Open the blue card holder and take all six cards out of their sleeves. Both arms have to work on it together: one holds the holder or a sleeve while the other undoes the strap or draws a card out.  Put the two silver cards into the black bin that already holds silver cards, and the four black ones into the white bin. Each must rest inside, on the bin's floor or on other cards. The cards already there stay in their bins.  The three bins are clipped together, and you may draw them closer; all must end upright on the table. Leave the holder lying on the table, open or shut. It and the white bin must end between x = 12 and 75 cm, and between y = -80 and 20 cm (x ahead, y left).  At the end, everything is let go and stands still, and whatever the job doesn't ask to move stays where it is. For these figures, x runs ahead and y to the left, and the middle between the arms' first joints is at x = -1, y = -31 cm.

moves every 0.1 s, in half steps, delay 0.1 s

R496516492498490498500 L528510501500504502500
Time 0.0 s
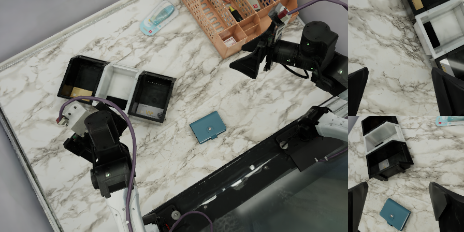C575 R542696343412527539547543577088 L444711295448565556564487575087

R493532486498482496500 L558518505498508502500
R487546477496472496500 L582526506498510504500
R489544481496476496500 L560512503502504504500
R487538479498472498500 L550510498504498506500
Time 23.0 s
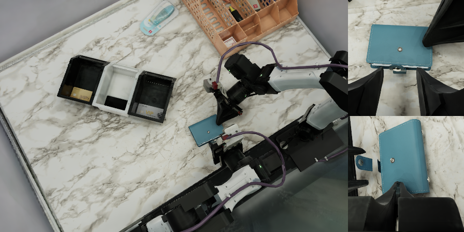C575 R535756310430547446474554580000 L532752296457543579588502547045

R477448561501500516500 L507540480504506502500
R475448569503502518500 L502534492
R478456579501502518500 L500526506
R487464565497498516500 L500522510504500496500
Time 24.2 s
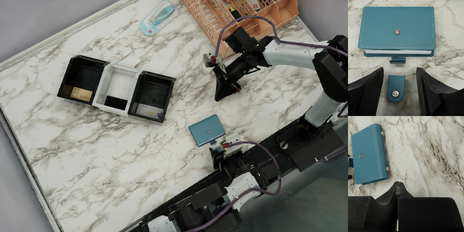C575 R535753330429551452479550584000 L534759293460542582590501543045

R479458525495498522500 L496502504
R477458527497498522500 L496502504
R477458527497498522500 L496500502
R477458521497498522500
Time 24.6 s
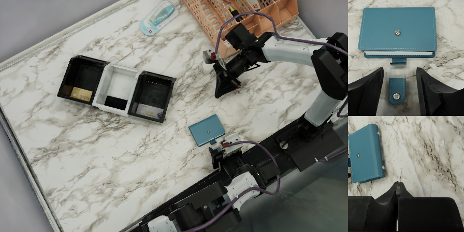C575 R535753333429552452480550584000 L533760293460541582590502543045

R479460515495498522500
R479462511495498522500
R477462511495498522500
R475460511495500524500
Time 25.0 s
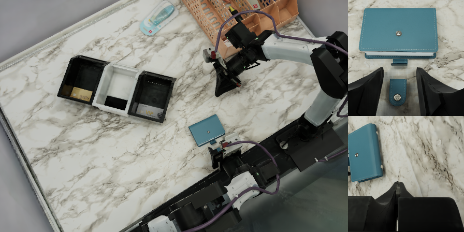C575 R535753334429552452479550584000 L533760293460541582590502543045

R475460511495500524500
R478462509495500522500
R480468507497498518500
R484476503497498514500
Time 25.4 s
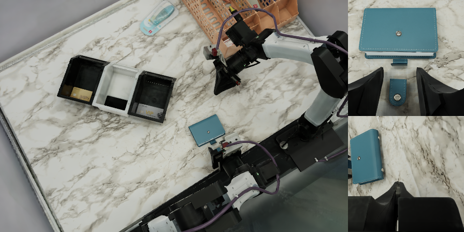C575 R533750335427548452477550584000 L533760293460541582590502543045

R492486500498498508500
R498496496
hold
hold
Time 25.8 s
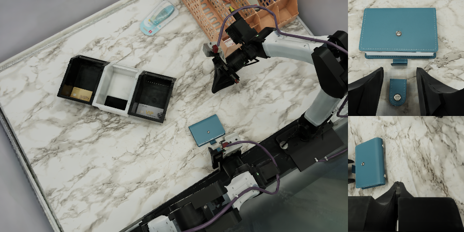C575 R531748335425543450474549583000 L533760293460541582590502543045

R502504498
R502504498
R502504498
R502504498
R502502498
R502504500
R502504498
R502504498
R502502498 L498502506
R502504500 L493504512
R502504500 L489506518
L491506522
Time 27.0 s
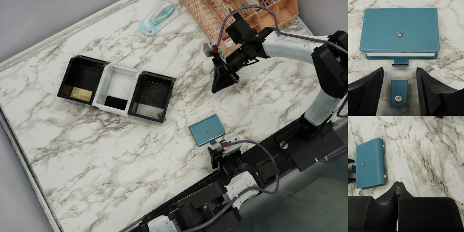C575 R531748335424543450473549583000 L532760294459541581590503544045

L495500526
L499498526
L499498524
L503498520
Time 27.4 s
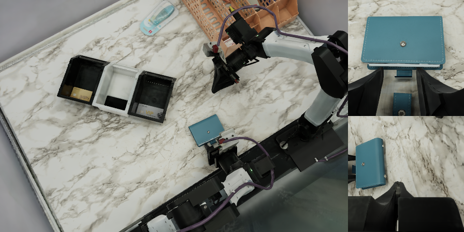C575 R531748335425543450474549583000 L530761297458540582590504544045

L505492514498500494500
L508486508498500492500
L508478506498500492500
L508470506498500492500
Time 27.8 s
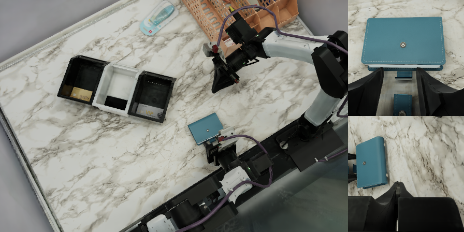C575 R532748336425543451474549583000 L529761298458539582590505544045

L508460508498500492500
L508456510498500492500
L507452518498502494500
L507450524498502492500
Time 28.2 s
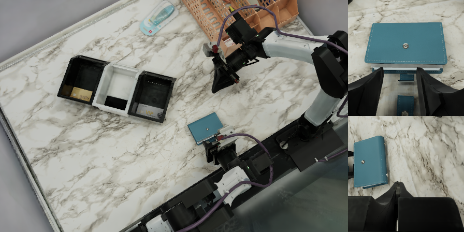C575 R532748336425543451474549583000 L528757298457539581589504545045

L503450532496502492500
L502452538494502490500
L499458554493502488500
L499462566493504486500
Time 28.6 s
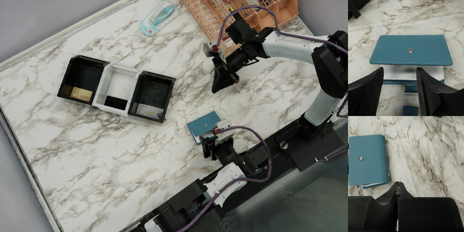C575 R532748336425543451474549583000 L524752302456540580589507546045

L496470580489506481500
L498474588487508479500
L504484592485510475500
L508492594485512473500
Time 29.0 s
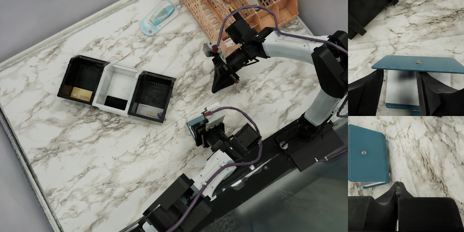C575 R532748336425543451474549583000 L517750311453547575587509549045

L512508587485512473500
L514524583483514475500
L519542571483514477500
L521548561485514479500
